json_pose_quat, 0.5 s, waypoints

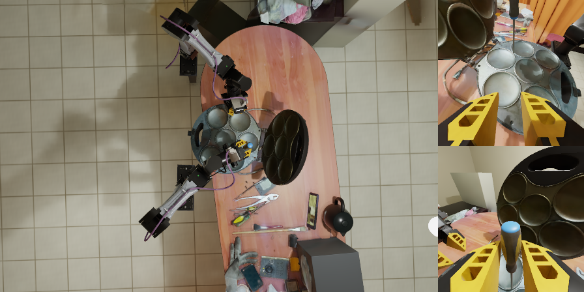R 256 -118 238, 87 46 -18, 48 -88 3, 25. L 217 31 139, 16 -82 -55, -95 -27 12, 29. Camera 88 -131 1990, 3 1 -100, 100 2 3
{"right": {"position": [0.256, -0.118, 0.238], "rotation": [0.146, -0.742, -0.198, -0.624], "gripper": 0.025}, "left": {"position": [0.217, 0.031, 0.139], "rotation": [0.327, 0.719, -0.508, 0.344], "gripper": 0.029}}

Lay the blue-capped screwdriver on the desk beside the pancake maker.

{"right": {"position": [0.225, -0.073, 0.269], "rotation": [0.296, -0.675, -0.329, -0.591], "gripper": 0.000}, "left": {"position": [0.213, 0.013, 0.216], "rotation": [0.430, 0.587, -0.518, 0.450], "gripper": 0.047}}
